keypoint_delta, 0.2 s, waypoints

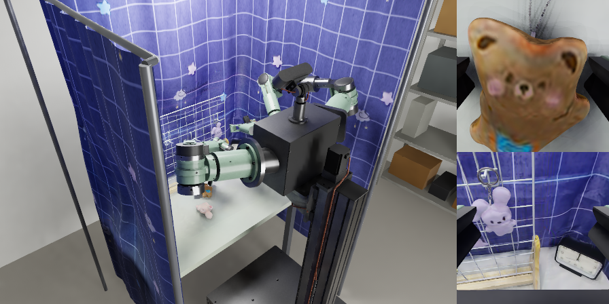R 50 891 1563, -47 33 82, 87 -1 50, 75. L -139 1242 1457, -22 97 8, 71 11 70, 74. Camera 1265, 0 56 83, 100 0 0

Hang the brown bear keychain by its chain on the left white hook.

R500501500497500497504499502 L502509499485497484516502515
